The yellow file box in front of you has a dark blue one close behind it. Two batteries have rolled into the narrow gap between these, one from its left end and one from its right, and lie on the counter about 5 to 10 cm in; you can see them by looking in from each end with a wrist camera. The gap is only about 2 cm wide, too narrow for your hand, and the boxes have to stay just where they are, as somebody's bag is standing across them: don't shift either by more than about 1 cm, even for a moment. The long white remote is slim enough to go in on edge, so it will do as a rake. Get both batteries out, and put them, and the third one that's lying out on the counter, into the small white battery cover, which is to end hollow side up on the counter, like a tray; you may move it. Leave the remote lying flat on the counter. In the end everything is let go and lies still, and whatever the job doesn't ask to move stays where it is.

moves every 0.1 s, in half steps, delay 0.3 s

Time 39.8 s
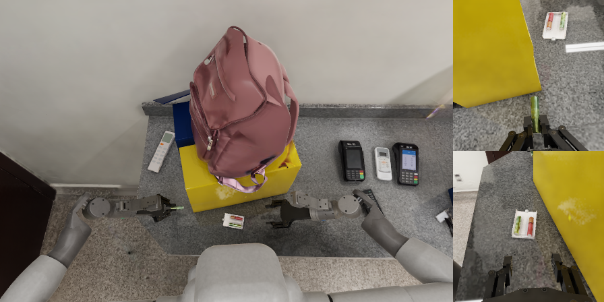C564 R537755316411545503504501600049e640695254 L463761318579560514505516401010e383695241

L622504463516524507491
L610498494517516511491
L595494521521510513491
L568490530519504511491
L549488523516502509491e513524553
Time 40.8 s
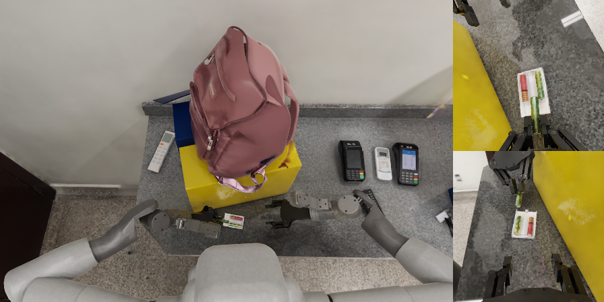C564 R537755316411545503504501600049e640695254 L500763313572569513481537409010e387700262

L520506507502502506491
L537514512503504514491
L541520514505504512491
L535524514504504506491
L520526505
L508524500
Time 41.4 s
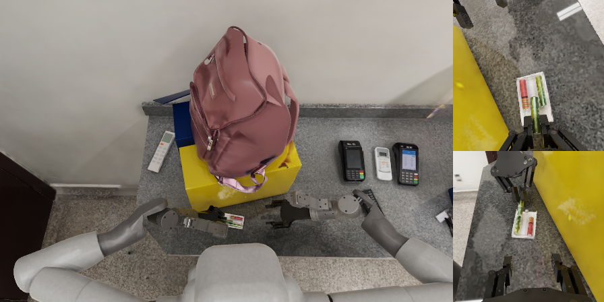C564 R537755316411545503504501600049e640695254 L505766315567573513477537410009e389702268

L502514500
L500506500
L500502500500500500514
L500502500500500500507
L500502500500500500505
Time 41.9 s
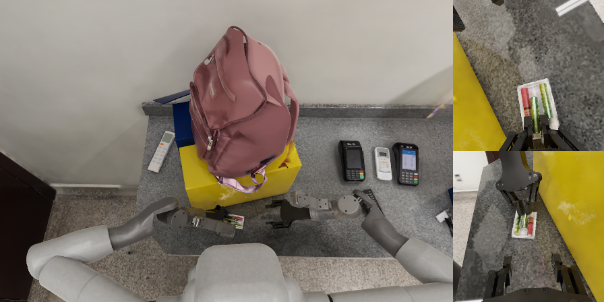C564 R537755316411545503504501600049e640695254 L508770316566574512475537411010e392704274

hold
hold
hold
L500480500
L500460498
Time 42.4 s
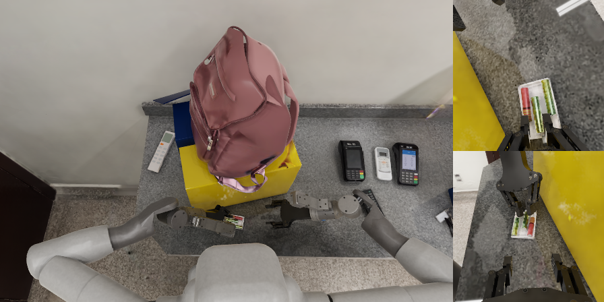C564 R537755316411545503504500600049e640695254 L508770316566574512475537411016e392704274

L499456482490504493500
L496466462481510489500
L474482455470508492500
L459492454466506496500
L443476475470500504534
L436458494473494513534
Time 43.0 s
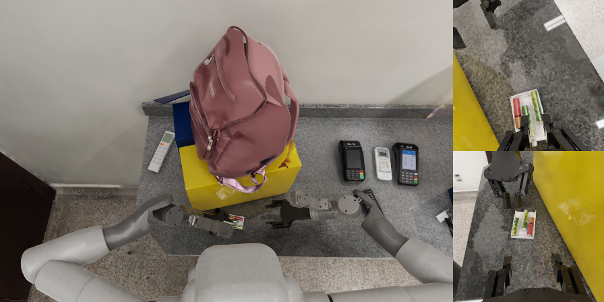C564 R537755316411545503504500600049e640695254 L505763305570571494471521407016e390701270

L447454509483492511523
L459462510489494509505
L478480507496496506500
L493490510
L500496506
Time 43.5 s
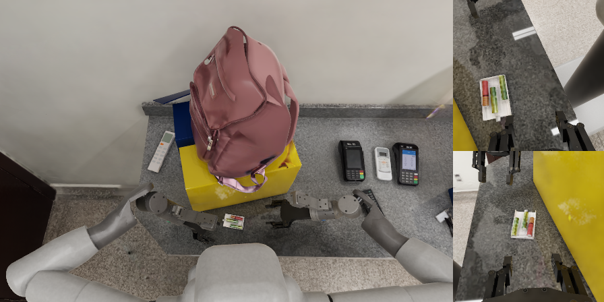C564 R537755316411545503504500600049e640695254 L493756302565573481473499404049e388698265

L500496504
L500496504
L500496504
hold
hold
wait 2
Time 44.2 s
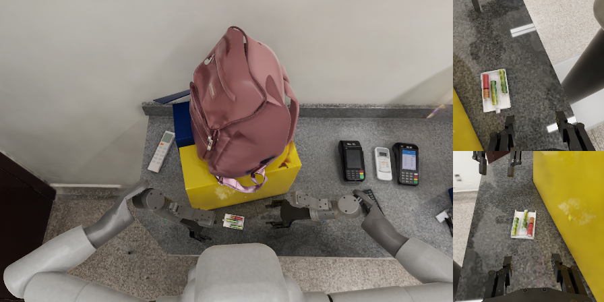C564 R537755316411545503504500600049e640695254 L492755303565574482474500404049e387697264

hold
hold
hold
hold
hold
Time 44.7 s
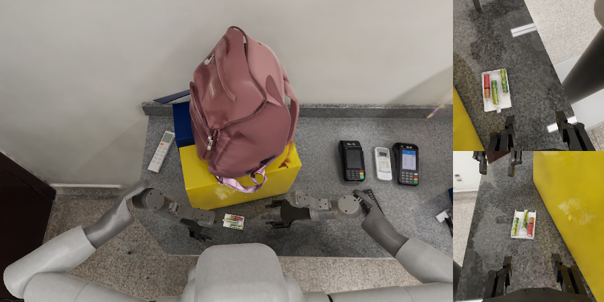C564 R537755316411545503504500600049e640695254 L492755303565574482474500404049e387697264

hold
hold
hold
hold
hold
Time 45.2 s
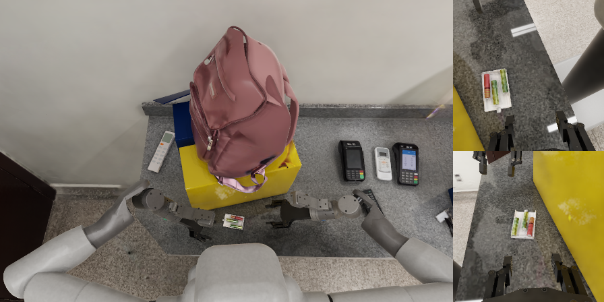C564 R537755316411545503504500600049e640695254 L492755303565574482474500403049e387697264

done
